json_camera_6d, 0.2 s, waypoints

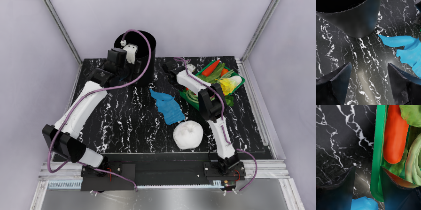R 143 -120 1096, 44 -8 90, 73 62 -30, 42. L -128 -149 844, 24 -38 89, 94 31 -12, 64. Camera 936, -2 -52 -86
{"right": {"position": [0.143, -0.120, 1.096], "rotation": [0.527, -0.784, -0.327, 0.729, 0.615, -0.300], "gripper": 0.042}, "left": {"position": [-0.128, -0.149, 0.844], "rotation": [0.234, -0.870, -0.433, 0.942, 0.313, -0.120], "gripper": 0.064}}

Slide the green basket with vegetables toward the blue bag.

{"right": {"position": [0.152, -0.131, 1.043], "rotation": [0.481, -0.828, -0.289, 0.741, 0.560, -0.369], "gripper": 0.043}, "left": {"position": [-0.128, -0.149, 0.844], "rotation": [0.234, -0.870, -0.433, 0.942, 0.313, -0.120], "gripper": 0.064}}
